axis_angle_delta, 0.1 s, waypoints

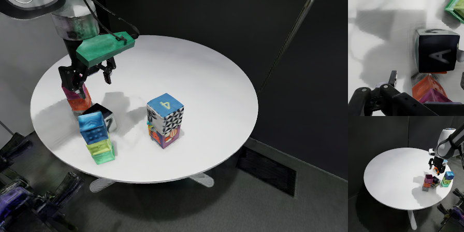R 492 -46 151, -1 3 -100, -100 9 1, 84. Camera 247 -426 493, 61 29 -74, 50 -87 7

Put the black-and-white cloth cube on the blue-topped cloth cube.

position: -3.1 -1.1 -5.5; rotation: -0.35 -0.17 0.92 3.6
